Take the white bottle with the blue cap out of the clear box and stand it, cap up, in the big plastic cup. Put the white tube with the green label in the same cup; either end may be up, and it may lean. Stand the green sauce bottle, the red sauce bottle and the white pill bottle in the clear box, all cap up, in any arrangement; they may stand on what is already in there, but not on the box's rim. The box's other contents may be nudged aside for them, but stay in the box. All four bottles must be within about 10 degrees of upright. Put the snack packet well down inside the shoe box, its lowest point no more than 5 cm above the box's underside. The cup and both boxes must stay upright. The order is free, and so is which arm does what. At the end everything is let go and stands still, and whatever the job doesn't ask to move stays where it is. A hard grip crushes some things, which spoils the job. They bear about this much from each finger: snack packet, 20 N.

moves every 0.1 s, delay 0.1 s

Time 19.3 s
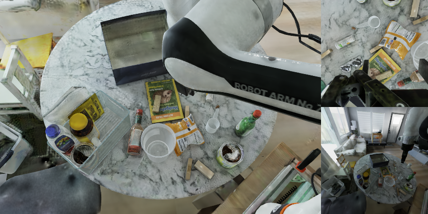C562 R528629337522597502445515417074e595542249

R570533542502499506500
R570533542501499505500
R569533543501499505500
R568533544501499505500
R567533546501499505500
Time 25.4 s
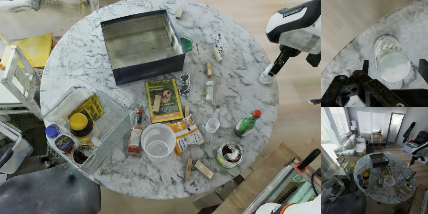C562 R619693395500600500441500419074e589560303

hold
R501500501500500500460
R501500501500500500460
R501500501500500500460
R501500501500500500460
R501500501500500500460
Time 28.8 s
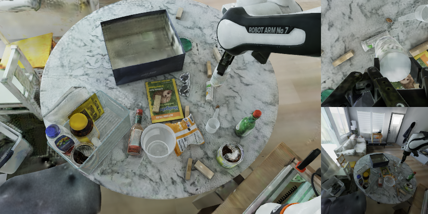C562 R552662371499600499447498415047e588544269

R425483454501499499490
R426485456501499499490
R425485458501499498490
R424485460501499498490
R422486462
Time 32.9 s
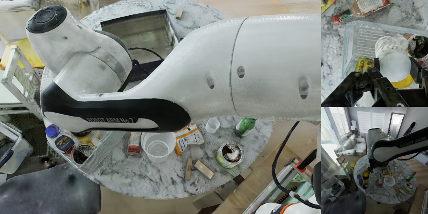C562 R454657326502600500454500411047e556556275

R498546503
R499551503501498502490
R500553502501498502490
R501553502501499503490
R501550501
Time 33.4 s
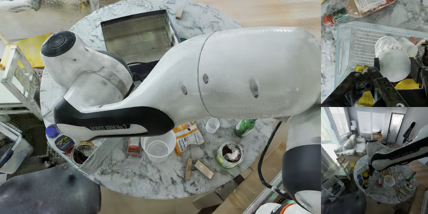C562 R453674327502600499455500411047e551560278

R502547501
R502538501
R502530501
R501520501
R501514501
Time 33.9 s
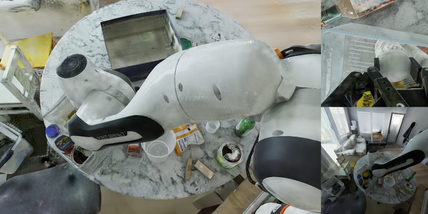C562 R453690327502600499455500410047e546565282

R501507501
R502503501
R502501501
R502501501
R502501501
R502501501
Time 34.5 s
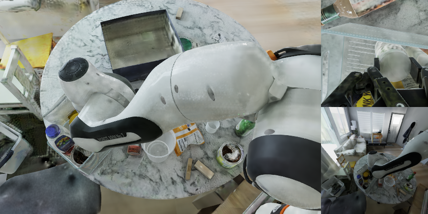C562 R453692327501600499456499410046e545566282

R503500500
R503499499
R503499499
R504500499501500500514
R503500499500500500507
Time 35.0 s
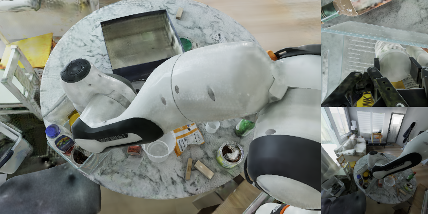C562 R453693327500600500456500410046e545566282

R503500499500500499507
R502499500
R500498501
R500497501
R500497500
R500498500
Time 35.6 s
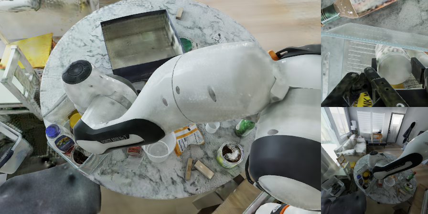C562 R454693327500600500456500410053e546566282

hold
hold
hold
hold
hold
hold
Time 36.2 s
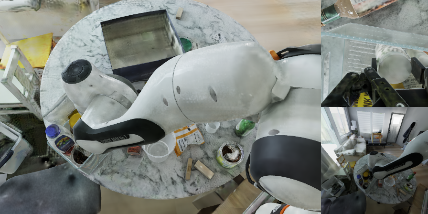C562 R454692327500600500456500410053e546566282

hold
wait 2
R498494501
R499488501
R499471500
R499456500
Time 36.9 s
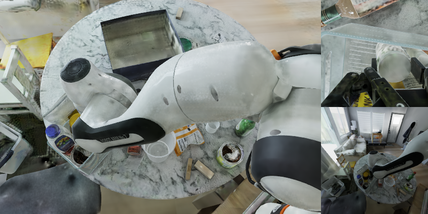C562 R454691327501600500456500410053e547565282

R496440497500503501500
R493430495500505501500
R479430487499509501500
R466434480499513501500
R449447472498515501500
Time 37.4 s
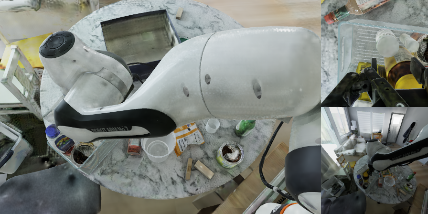C562 R451668327501600502450502413053e551560277

R437460468498516501500
R434475468498515501500
R433488472498513501500
R440499480498510500500
R447504485498508500500
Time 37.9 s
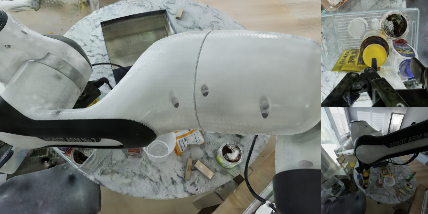C562 R434650316500600501435501424053e546562275

R458507491499505500500
R467507494499503500500
R477507497
R483506498
R487506498
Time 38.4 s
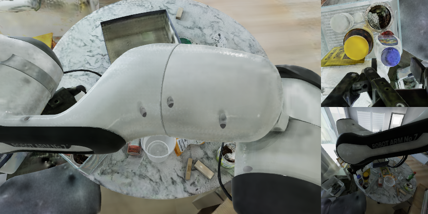C562 R424650313501600500430500429053e538570276

R489507497
R491507496
R491507496
R492507496
R494505498
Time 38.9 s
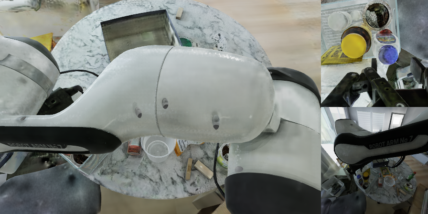C562 R422650313500600500430500428053e536572276

R497503500
hold
R501498501
R502498500
R502498499
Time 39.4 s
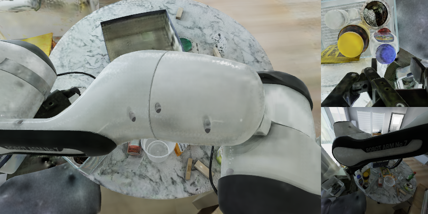C562 R420652313500600500430500428053e535574276

R502499498
R502499498
R502499498
R502499498
R502499498
R502499499
R502499499
R502499499
R502500499
R502500499
R502501499
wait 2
